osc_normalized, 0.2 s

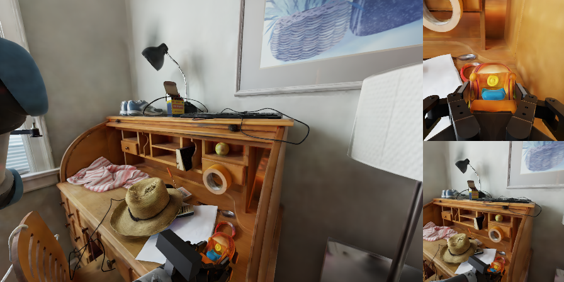R 440 -551 85, 92 -9 -37, -10 -100 0, 61. Camera 196 -695 436, 83 52 -19, 53 -85 1

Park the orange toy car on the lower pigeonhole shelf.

[0.052, 0.136, 0.101, 0.002, 0.013, 0.010, -0.06]
